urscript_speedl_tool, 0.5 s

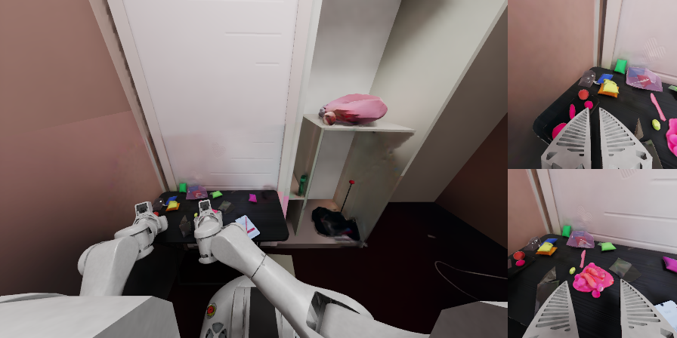R -220 552 500, -30 57 76, 93 0 37, 94. L -452 554 482, -40 57 72, 87 0 49, 16. Base. Camera 633, 0 50 87, 100 0 0

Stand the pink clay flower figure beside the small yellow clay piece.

speedl(in_tool([-0.005, -0.005, -0.001, 0.01, -0.01, 0.00]), a=5) # right
rq_move(51) # right
speedl(in_tool([0.000, 0.000, 0.000, 0.00, 0.00, 0.00]), a=5) # left
rq_move(218) # left
set_base([0.000, 0.000, 0.000])
